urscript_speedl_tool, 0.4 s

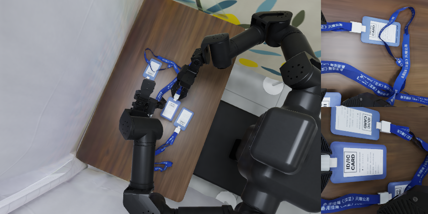R 81 1048 168, -26 82 -51, -89 0 46, 25. L -41 986 156, 13 91 38, 93 2 -36, 89. Camera 1110, 0 99 10, 100 0 0

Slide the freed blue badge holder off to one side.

speedl(in_tool([-0.021, 0.115, -0.044, 0.04, 0.00, -0.03]), a=5) # right
rq_move(255) # right
speedl(in_tool([0.002, 0.004, 0.002, -0.09, -0.06, 0.12]), a=5) # left
rq_move(46) # left
